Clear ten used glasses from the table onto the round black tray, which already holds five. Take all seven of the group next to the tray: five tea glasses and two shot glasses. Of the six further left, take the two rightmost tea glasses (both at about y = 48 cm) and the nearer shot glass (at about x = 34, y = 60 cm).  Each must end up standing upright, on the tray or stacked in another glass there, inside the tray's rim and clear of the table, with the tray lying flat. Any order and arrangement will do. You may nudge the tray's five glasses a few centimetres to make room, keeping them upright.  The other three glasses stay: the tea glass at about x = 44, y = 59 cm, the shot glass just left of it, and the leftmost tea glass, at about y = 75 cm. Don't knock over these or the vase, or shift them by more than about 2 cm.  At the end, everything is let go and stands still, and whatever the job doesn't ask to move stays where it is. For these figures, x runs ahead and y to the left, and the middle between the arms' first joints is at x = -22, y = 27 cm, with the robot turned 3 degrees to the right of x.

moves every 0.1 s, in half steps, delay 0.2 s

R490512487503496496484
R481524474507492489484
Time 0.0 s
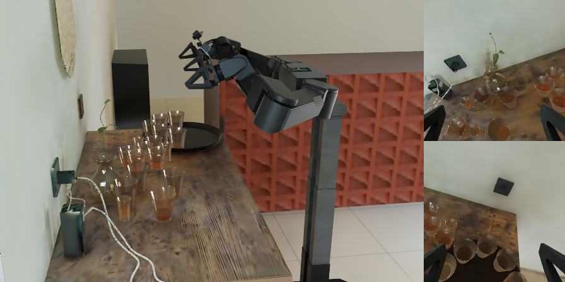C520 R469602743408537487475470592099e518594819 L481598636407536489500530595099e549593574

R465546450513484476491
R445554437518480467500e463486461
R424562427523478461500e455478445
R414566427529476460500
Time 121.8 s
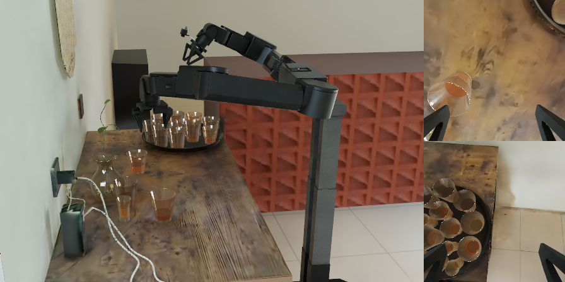C520 R469612801438577485476500597098e565601842 L441653676499600505589499545090e504588631

L458528471498492502500
L486530498
L495526505
L499512506
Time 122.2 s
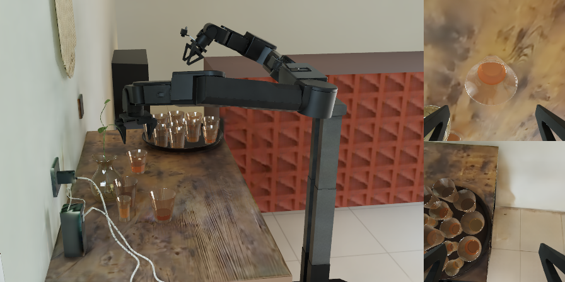C520 R469612801438577485476500597098e565601842 L433658665499600502587500549090e502592635

L499504510
L501502510
L501502510
L501502510e498498516
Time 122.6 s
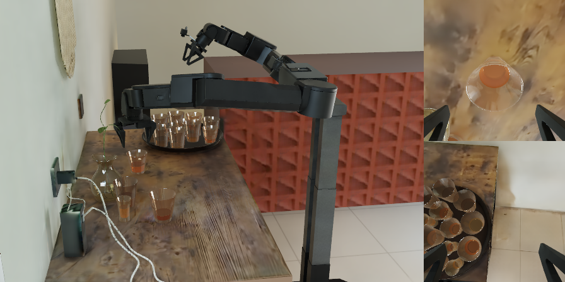C520 R469612801438577485476500597098e565601842 L432659664499600502587500550090e501594636

L501502510
L501498508
L499496506
L500496502
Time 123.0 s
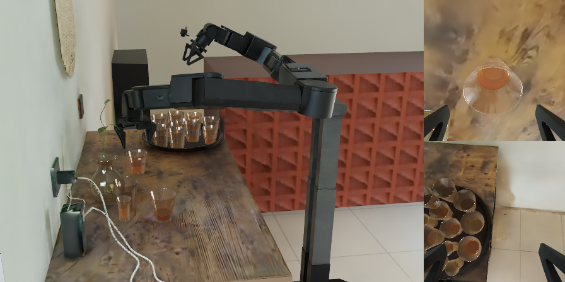C520 R469612801438577485476500597098e565601842 L433661665500600501587500549090e501594637

hold
L500512500
L498526498
L499534496
L501536496
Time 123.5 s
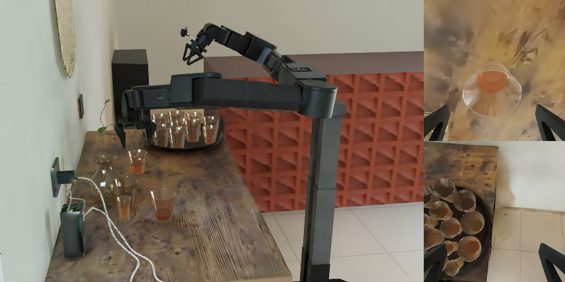C520 R469612801438577485476500597098e565601842 L432661666498600502587500549090e501595637

L504534498
L504526499
L502518500
L502520500
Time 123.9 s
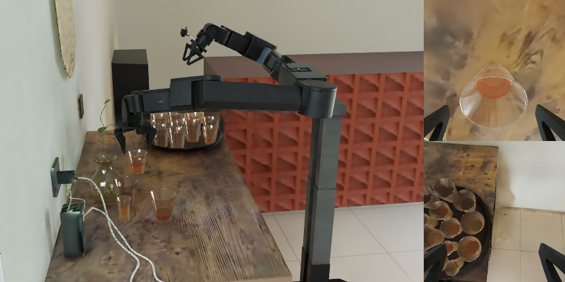C520 R469612801438577485476500597098e565601842 L432666665498600502587500549090e500597637

L502522500
L502526498
L502522498
L502516498
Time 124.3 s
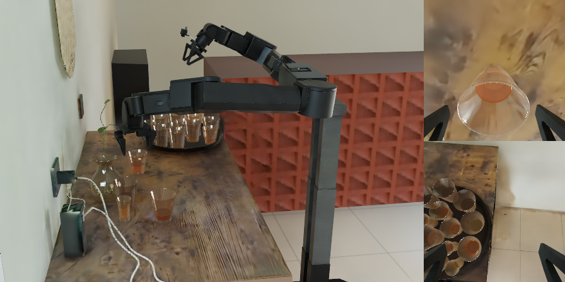C520 R469612801438577485476500597098e565601842 L432668666498600502587500549090e500598637

L502508498
L502506498
L502506498
L502506498
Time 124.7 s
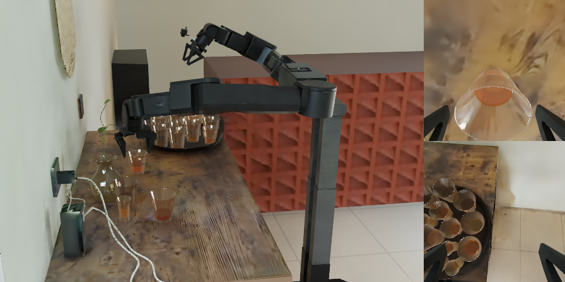C520 R469612801438577485476500597098e565601842 L432670665499600502587500549090e500599638

L502506498
L502506500
L502504500
hold
hold
